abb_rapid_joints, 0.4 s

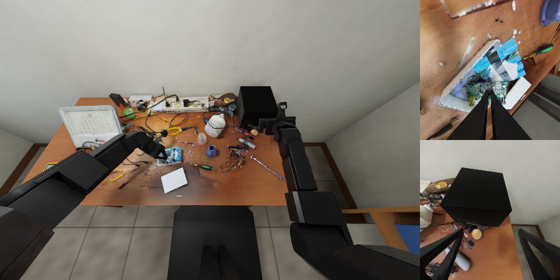R joints -6 7 -1 -87 0 1 35, 613 -268 165, 85 -9 -53, -2 -99 13, 99. L joints 26 -35 -45 55 66 -31 -67, 479 255 36, -17 -44 -88, -47 -75 46, 5. Torso joints 0. Base. Camera 219 26 668, 50 0 -87, 0 -100 0
T_ROB_R: MoveAbsJ [-6.4,7.5,-1.0,-87.0,0.1,0.6,35.5], vmax, fine, tool0;
T_ROB_R: g_MoveTo 99.4;
T_ROB_L: MoveAbsJ [25.6,-34.6,-44.8,55.3,66.2,-30.9,-67.5], vmax, fine, tool0;
T_ROB_L: g_MoveTo 5.0;
Set_torso [0.0];
Set_base [0.0,0.0,0.0];

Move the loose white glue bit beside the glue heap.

T_ROB_L: MoveAbsJ [25.5,-36.1,-44.7,59.3,66.8,-28.2,-68.9], vmax, fine, tool0;
T_ROB_L: g_MoveTo 0.7;
Set_base [-0.1,0.1,0.0];
